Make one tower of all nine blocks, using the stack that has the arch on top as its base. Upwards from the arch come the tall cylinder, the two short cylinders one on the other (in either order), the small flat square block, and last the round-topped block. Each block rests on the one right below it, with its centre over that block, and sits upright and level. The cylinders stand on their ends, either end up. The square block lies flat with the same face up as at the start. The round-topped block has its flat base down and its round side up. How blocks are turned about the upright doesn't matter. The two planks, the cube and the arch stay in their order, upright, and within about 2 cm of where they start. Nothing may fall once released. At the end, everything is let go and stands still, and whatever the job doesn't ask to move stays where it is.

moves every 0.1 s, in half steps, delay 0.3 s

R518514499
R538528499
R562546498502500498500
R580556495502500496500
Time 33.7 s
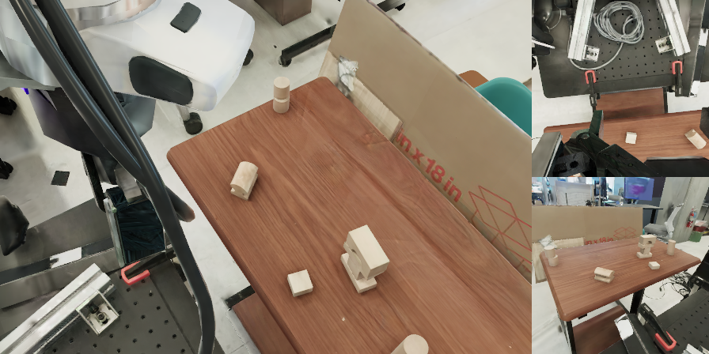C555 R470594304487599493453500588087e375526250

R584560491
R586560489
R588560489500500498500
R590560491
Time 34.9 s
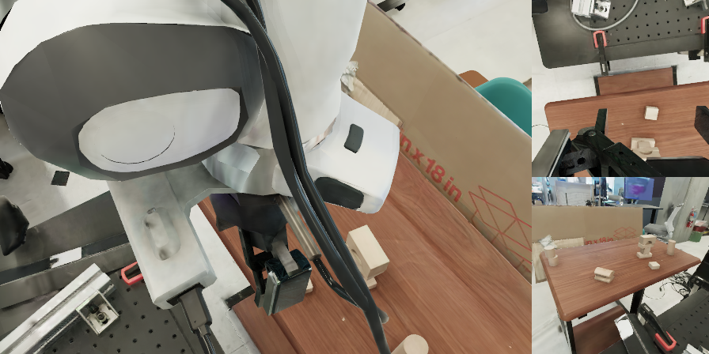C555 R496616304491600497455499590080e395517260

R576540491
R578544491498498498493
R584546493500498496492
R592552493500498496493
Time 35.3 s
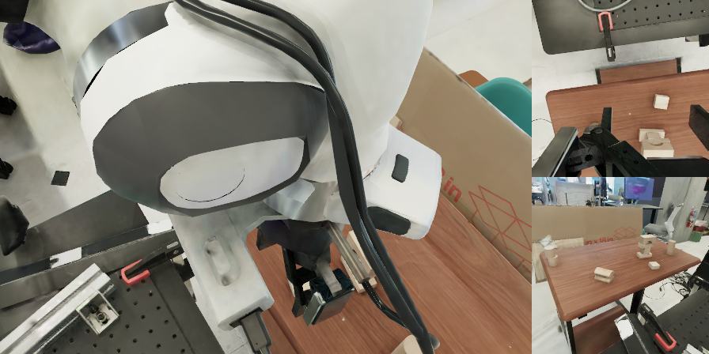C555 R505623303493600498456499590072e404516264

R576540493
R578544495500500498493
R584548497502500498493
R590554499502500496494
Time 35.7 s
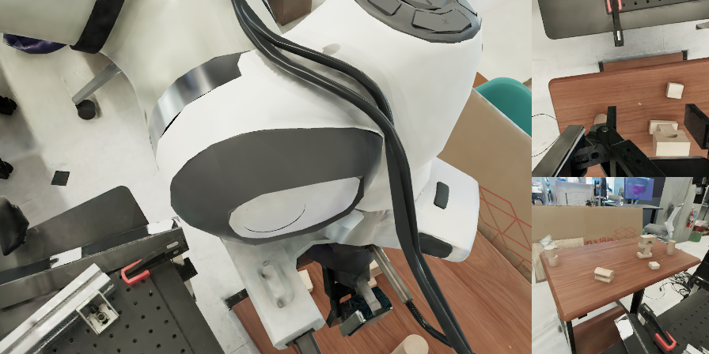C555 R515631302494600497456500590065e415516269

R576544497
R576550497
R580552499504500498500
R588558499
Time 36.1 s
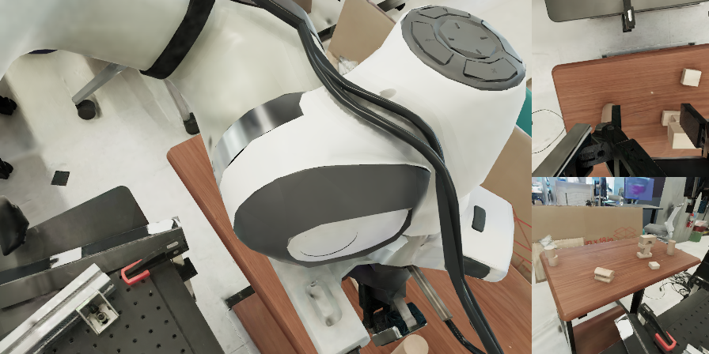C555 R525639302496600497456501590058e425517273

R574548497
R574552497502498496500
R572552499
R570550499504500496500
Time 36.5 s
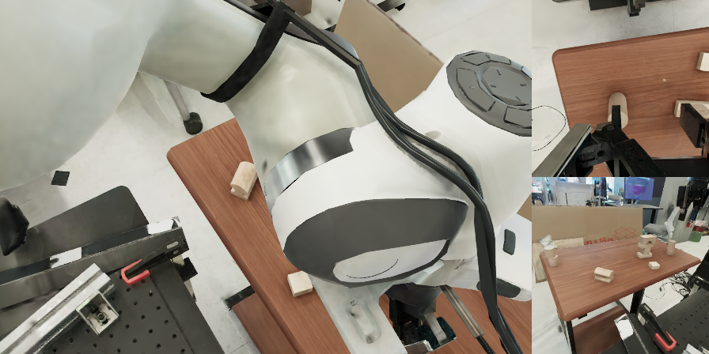C555 R533646301496600498457500590058e435520277

R564546500
R556540498
R546534500
R538530501
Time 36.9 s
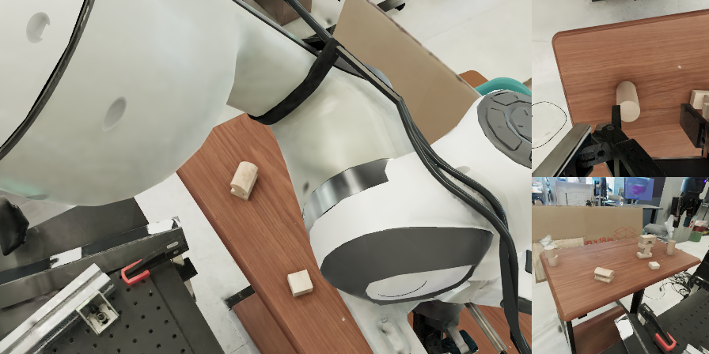C555 R539653301497600499457500590058e443523280

R532524503502498496500
R528520501
R526518501
R526516501
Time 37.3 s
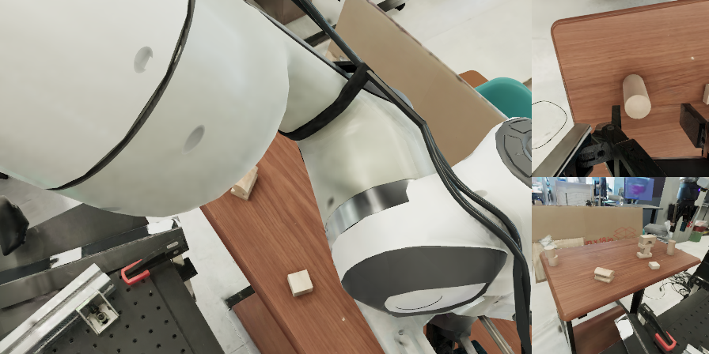C555 R544659301498600499457500590058e448527283

R526516501
R524512501
R522508501
R520502503
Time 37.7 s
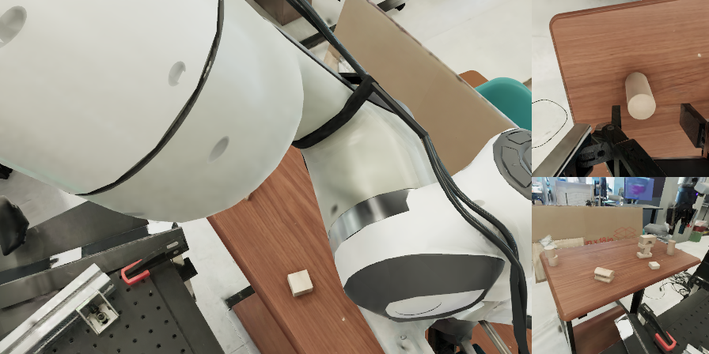C555 R545662301498600499457500590058e450528283

R518500503
R514498503
R508500502
R504500502
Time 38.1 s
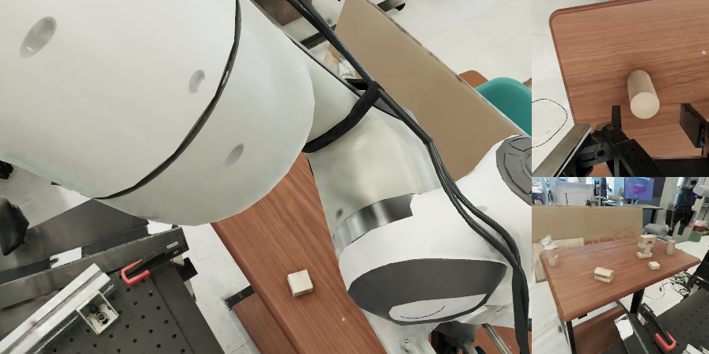C555 R546663301499600499457500590058e452529284

hold
hold
hold
hold
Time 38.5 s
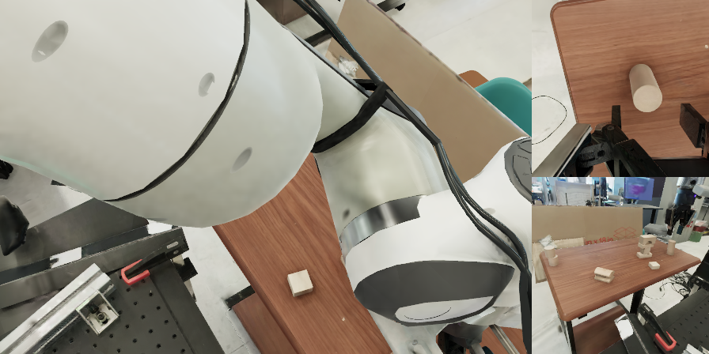C555 R548663301499600500457500590058e453530284

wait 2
R494514498
R492528498500502500500
R492540498
R490550498
R490552498
R492550498
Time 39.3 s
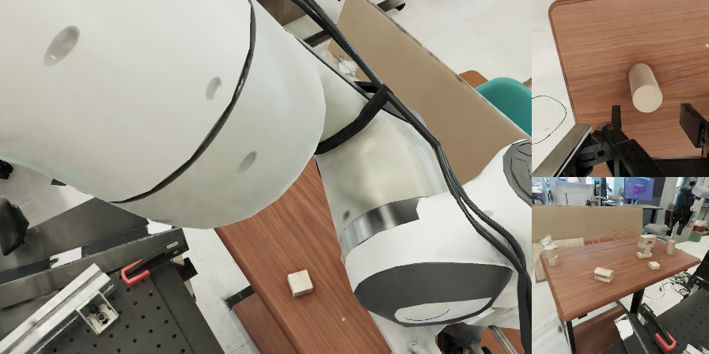C555 R548665301499600500457500590058e454531284

R490542498
R488532496
R490520496
R490508498
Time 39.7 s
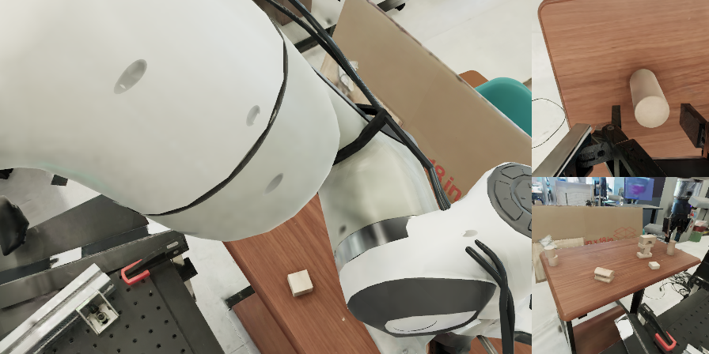C555 R548673301499600500457500590058e457533286

R490502498
R490498498
R490498498
R490498498
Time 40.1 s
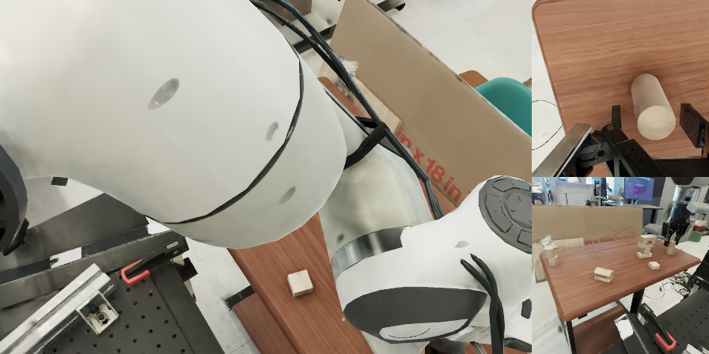C555 R547675301499600500457500590058e459535286

R490498498502500498460
R492498498502500500460
R492496498500500500460
R494492500500500500460
R496470500500500500464
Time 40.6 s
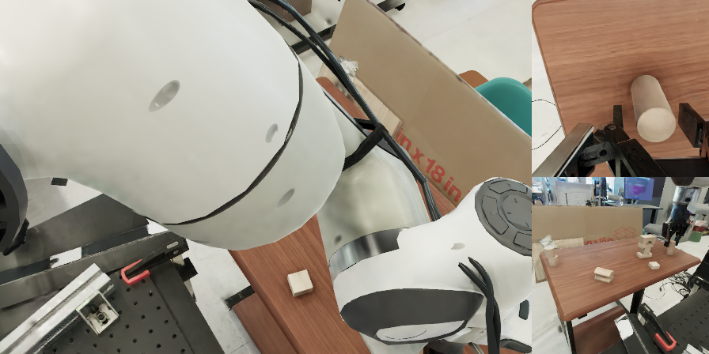C555 R547676301499600500457500590045e459534286

R498450502500500500468
R494416508500500500468
R488390512498500502468
R475378533
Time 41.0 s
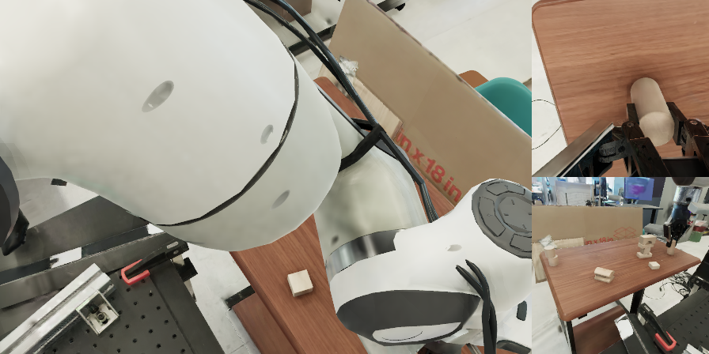C555 R547674301500600501457500590032e457533285

R464374553
R457402570496502504490
R453430578494504504490
R455456574494504504490
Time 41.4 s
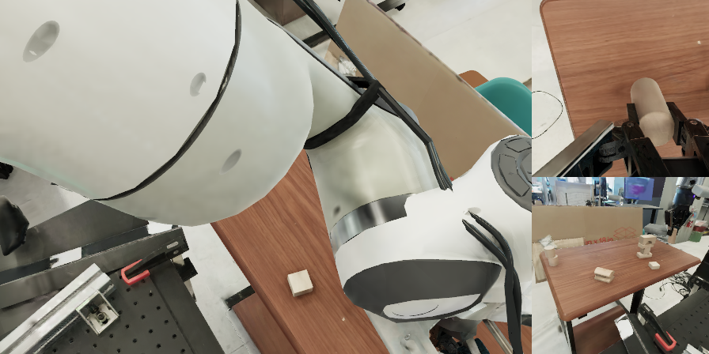C555 R547660304501600502456498590032e451528284

R461476569492504504490
R466488561492504504490
R470494551492504504490
R475494541492504504490
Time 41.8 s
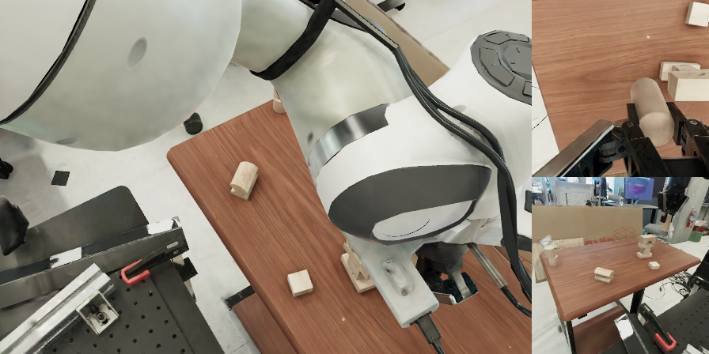C555 R541648319501600504456497590032e442524284

R485496523492506502490
R489498516492506502490
R491500514492506502490
R491502514492504502490
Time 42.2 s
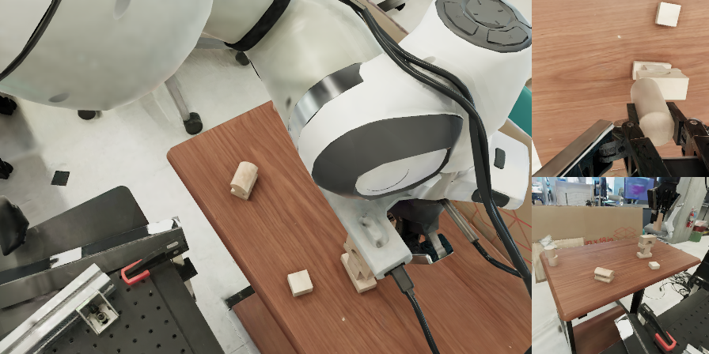C555 R537648328501600503455497589032e441523285

R491504514494504502490
R491506514494504502490
R493508514494504502490
R493510514492504502490
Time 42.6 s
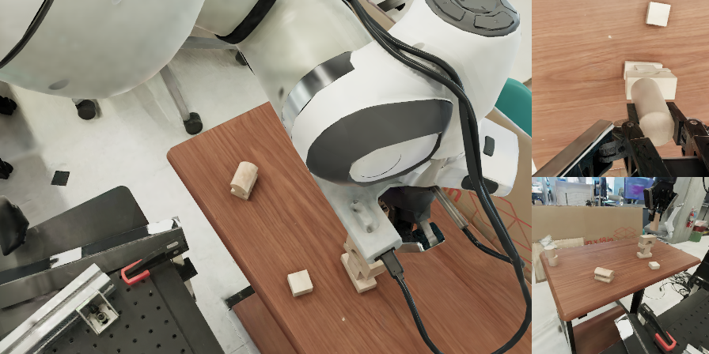C555 R536648330501600503456498590032e441523286

R496510512492504502490
R498508508492504502490
R502508502494504502490
R504508498494504502490
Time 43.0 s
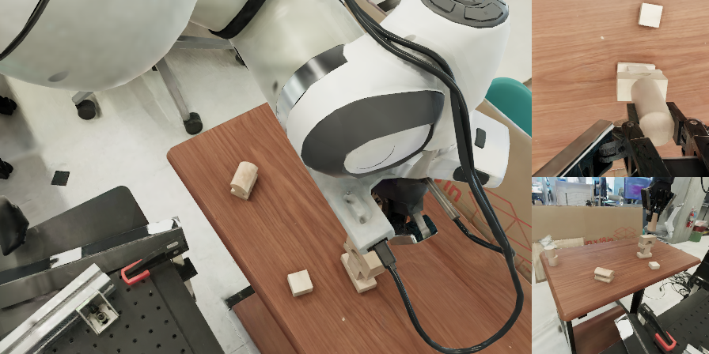C555 R535648332500600503456497590032e440523286

R504508498492504502490
R504508498492504502490
R504508498494504502490
R506506500
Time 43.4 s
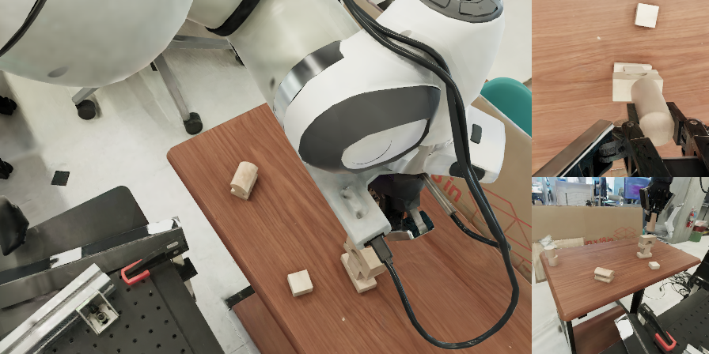C555 R534648333500600503456497590032e440524286

R508502502
R508500500
R506498500
R504498500
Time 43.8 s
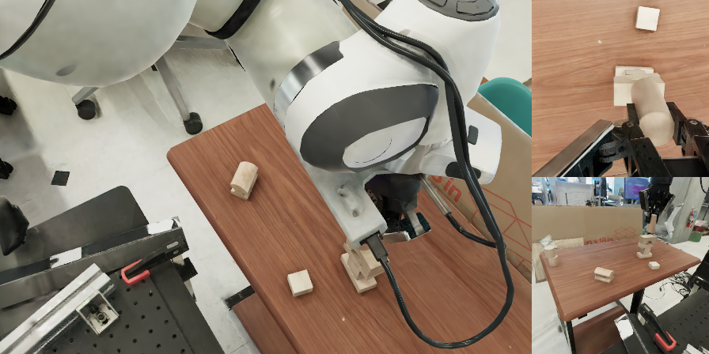C555 R534649333500600501457499590032e441524287

hold
hold
hold
hold
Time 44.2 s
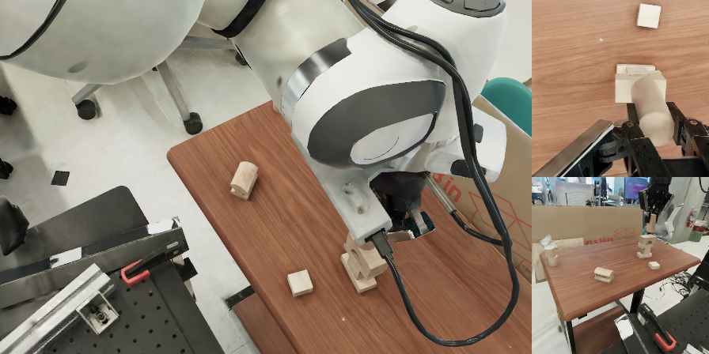C555 R535649333499600500457500591032e442524288

R500508498
R500514498
R500520500
R502518500
R504520502
R504520502
R506516504
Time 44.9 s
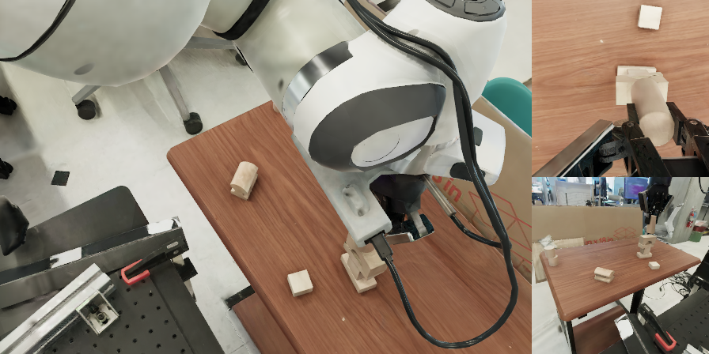C555 R534650333499600500458500591032e442525288

R508514504
R508512506
R508508506
R508506506
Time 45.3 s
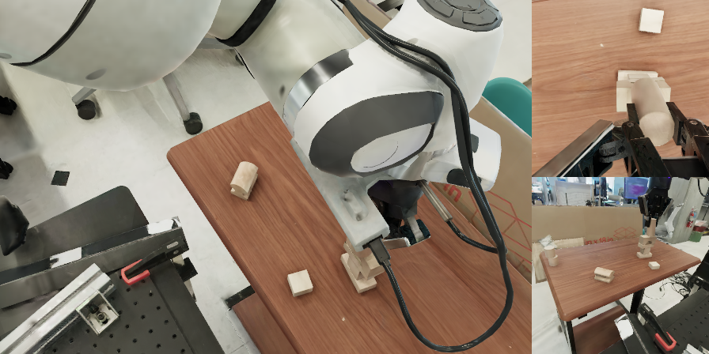C555 R534653332497600499458500591032e443525289

R508504506504500496490
R508504506504500494490
R506504504
R500504502
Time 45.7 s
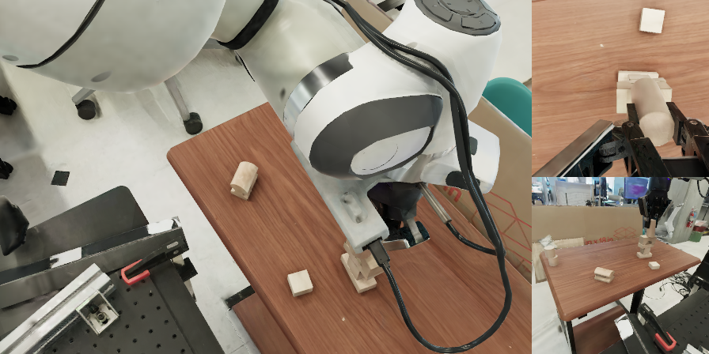C555 R534653333498600499458500591032e444526289

R496502500
R494502498
R494500498
R496498498
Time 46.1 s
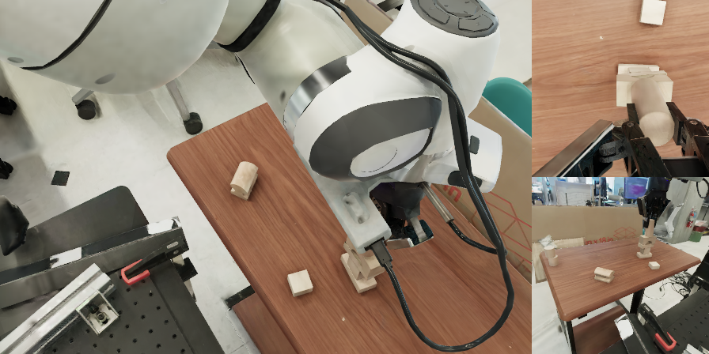C555 R536654333500600500458500591032e444526289

R496498498
R496498498
R496498498
R496498498
R496498500
R496498500500500502526
R496498500500500502526
R498498500500500502526
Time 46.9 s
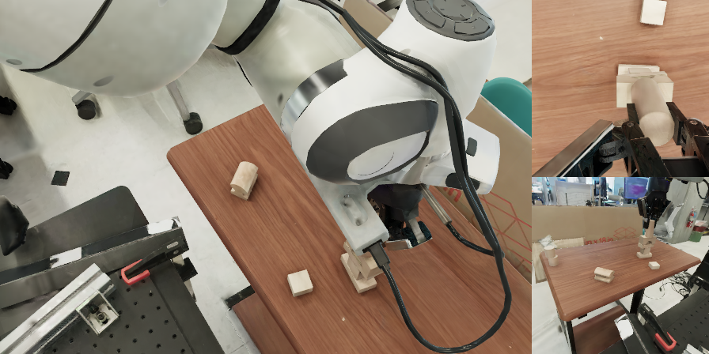C555 R535654333500600500458500591032e444526289

R498496500500500502519
R500472502500500502510
R498448502
R491418524
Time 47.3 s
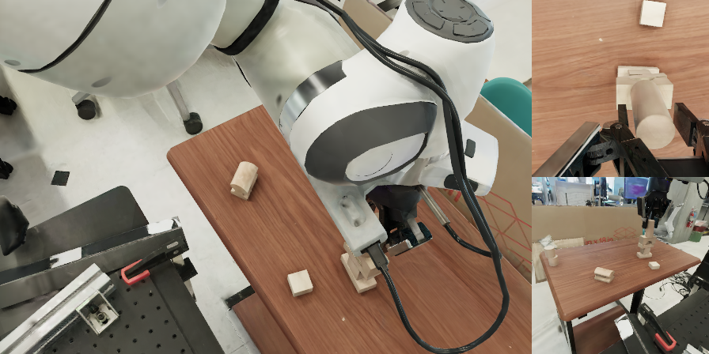C555 R535654333500600500458500591052e444526289

R484396549498502502500
R477412575
R471438589
R469468593496504500500
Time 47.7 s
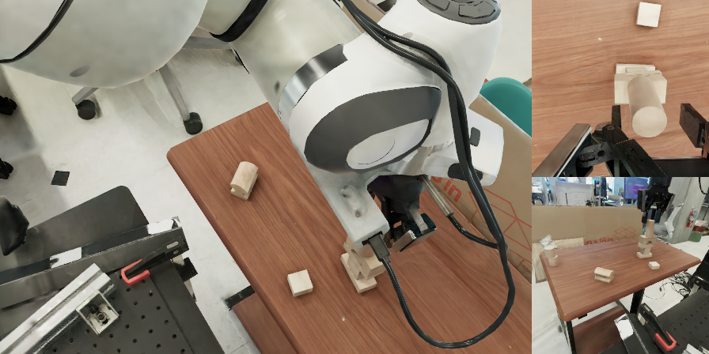C555 R534648334500600501458499591058e441524288

R483488569494504502500
R486502567494506502500
R491508568494506502500
R489516582494506500500
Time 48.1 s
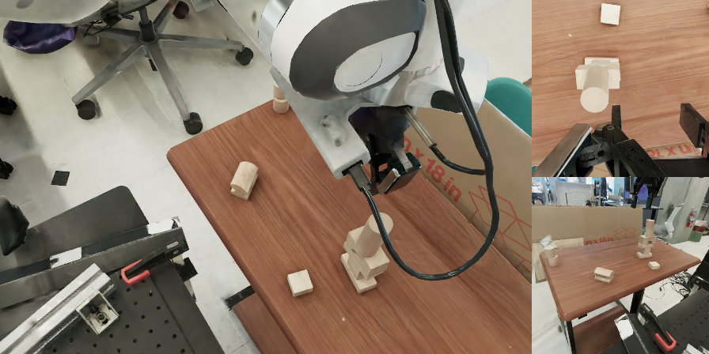C555 R529638347500600503458498591058e437522287

R493516570494504500500
R493522574492504500500
R495526578492504500500
R495528588492504500500
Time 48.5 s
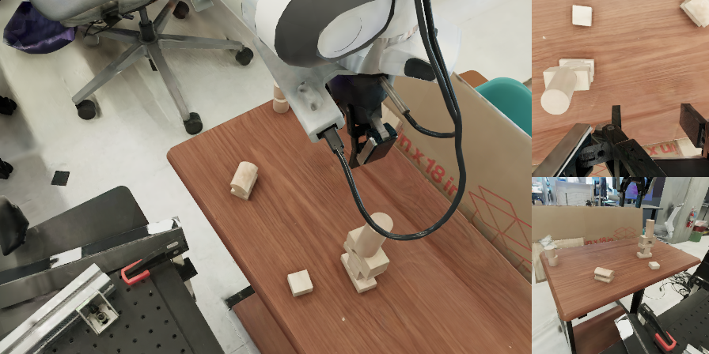C555 R524638357500600503459497591058e436523290

R499526572494504500500
R499530574494504500500
R497532578492504500500
R495536588494504498500
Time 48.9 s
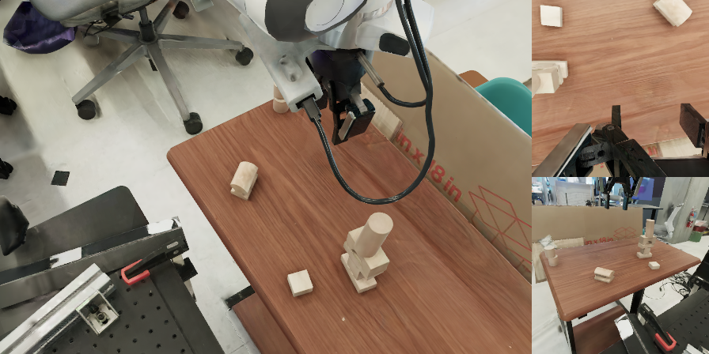C555 R520640368499600503460497592058e438525294

R499532574494504498500
R497536576494504498500
R499538580494504498500
R497542590494504498500
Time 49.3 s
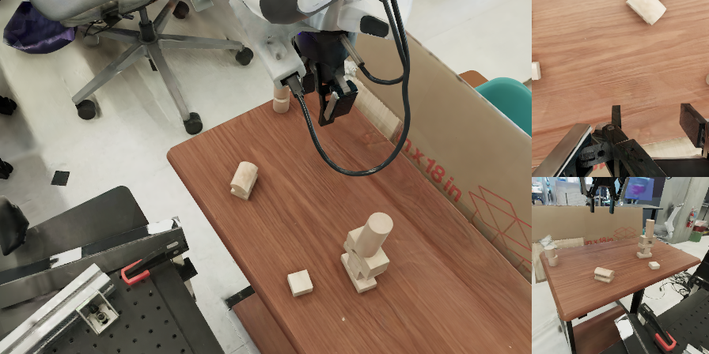C555 R517643378499600503461497592058e440528299

R501536576494504498500
R499542578494504498500
R497544580494504498500
R495548588494504498500
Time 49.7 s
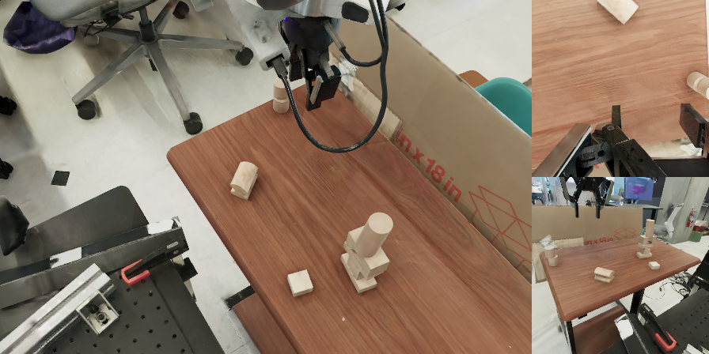C555 R513647389499600503462497592058e442531305

R499542574494504498500
R499548574494504498500
R499550570494504498500
R500548568494504498500
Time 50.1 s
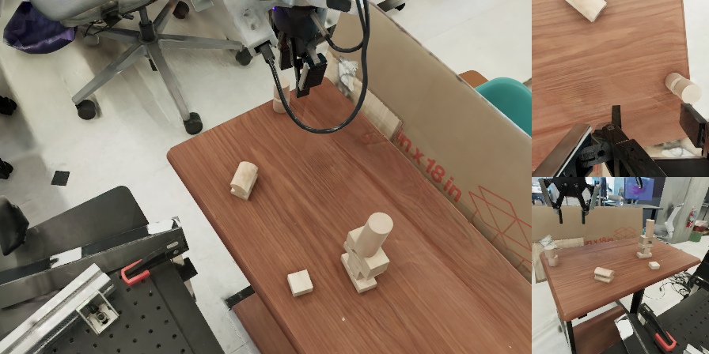C555 R510651399498600503463497593058e444536311

R500546564494504496500
R506536546494502496500
R507536536494502498500
R511534528494504498500
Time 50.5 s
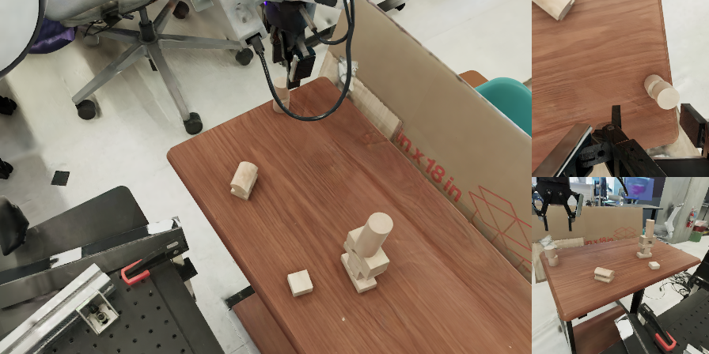C555 R507657409498600503464497593058e446541317

R511536524494504498500
R509534522494504498500
R509534522494502496500
R507532522494502496500
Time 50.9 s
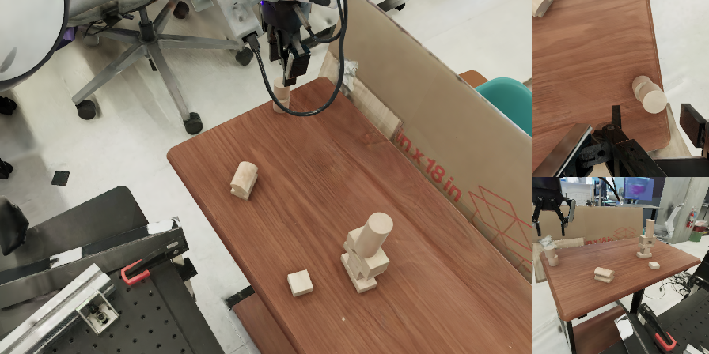C555 R506661413498600503464497593058e447545320

R509530522494502496500
R509530522496502496500
R511526518
R513522516
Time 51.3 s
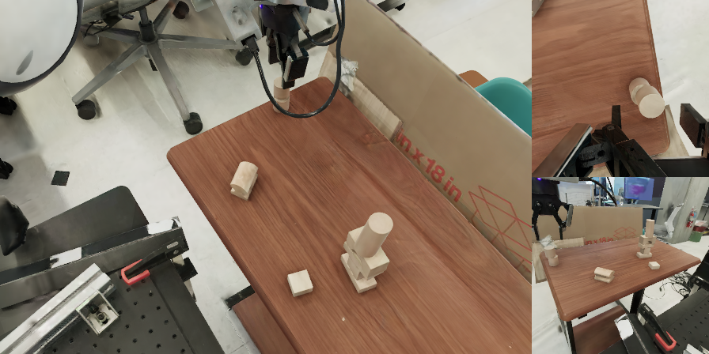C555 R505664414498600502464498593058e447547322

R513518514
R513516514
R513514514
R512514512
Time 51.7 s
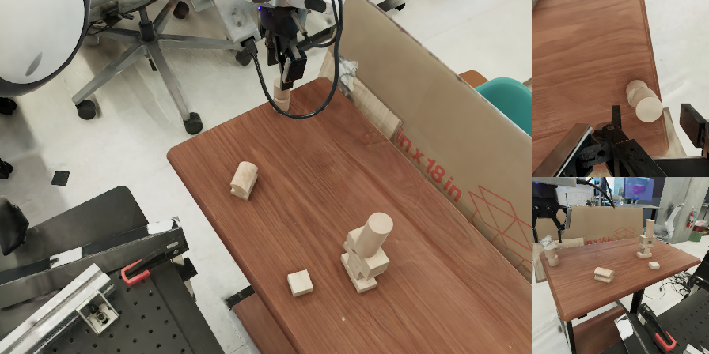C555 R505665415498600502464498593058e448548323

R510514512
R506512508
R504506504
hold
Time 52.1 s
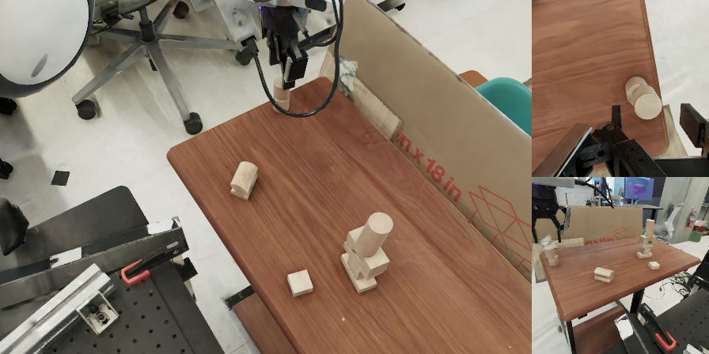C555 R506666416500600501465499594058e448549324

R500496496
R498494494
R498496494
R498496494
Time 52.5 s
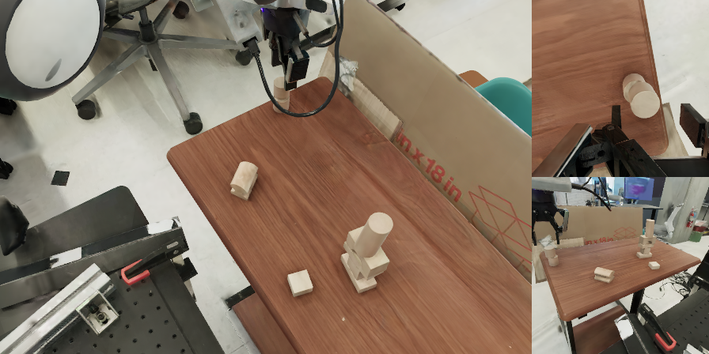C555 R507668417500600501465499594058e448551325

R498496494
R498496496
R498496496
R498496496
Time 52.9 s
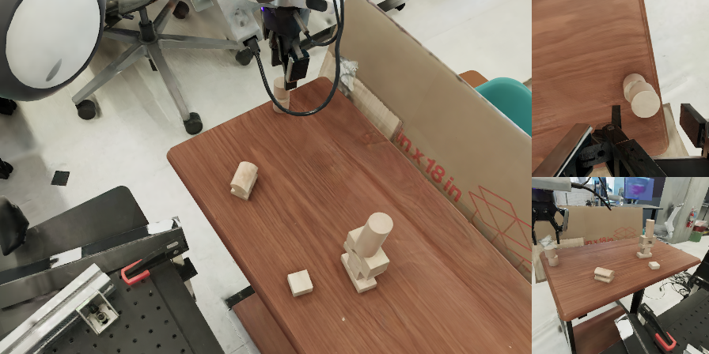C555 R507667417500600500465500594058e449552325

R498496496
R498508496
R498520498
R498532498
R498544498
R498546498
R498544500
R502532502
R504524506
R504516508
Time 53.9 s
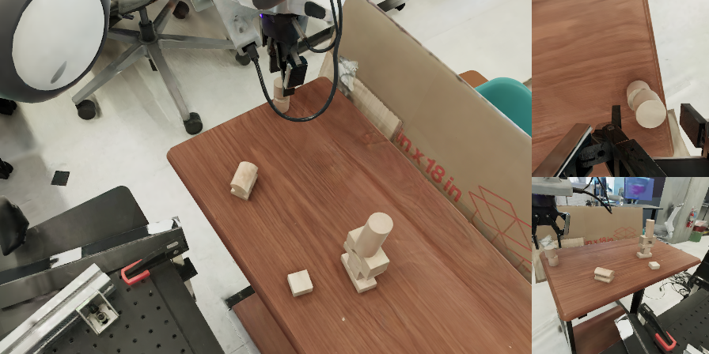C555 R506671416499600499465501594058e449552326

R506514508
R506514508
R506514508
R504514504504500498460
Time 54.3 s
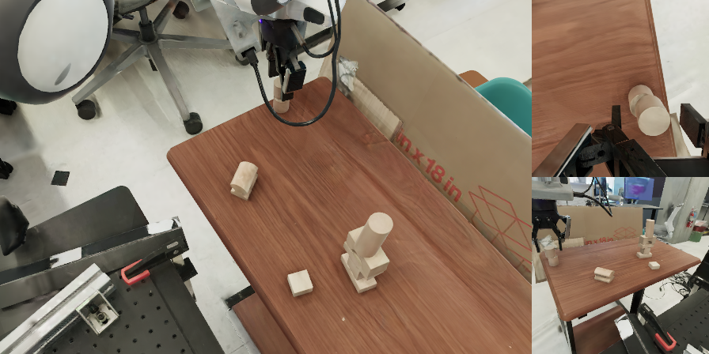C555 R506672415498600498465501594058e449553326

R502512502502500498460
R502506500500500500460
R502502500500500500460
R504478496500500500464
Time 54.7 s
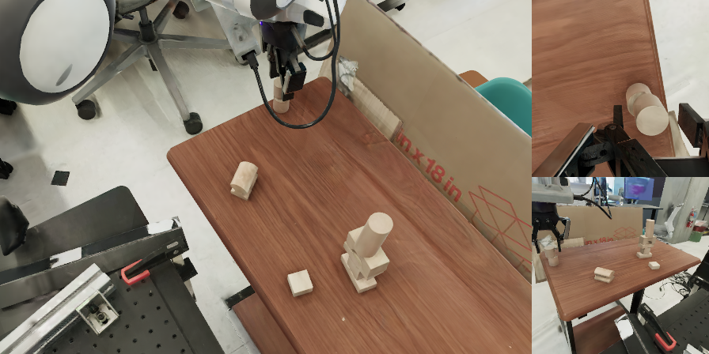C555 R506674416499600500465500594050e449553326

R506456490500500500471
R515434459500500500471
R521414429500500500471
R521416405
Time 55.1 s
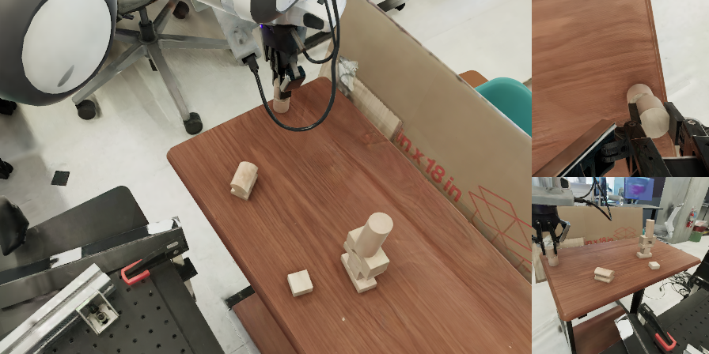C555 R507674416500600500465500594029e449553326

R518422391
R510434390496496506490
R506444392496496506490
R504450394498496506490
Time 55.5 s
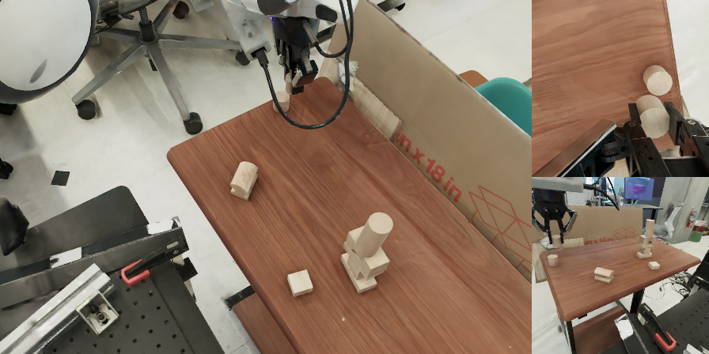C555 R513664408502600501467500594029e449546320

R502452398498496506490
R502452398500494506490
R504452400500494506490
R504454402502496506490
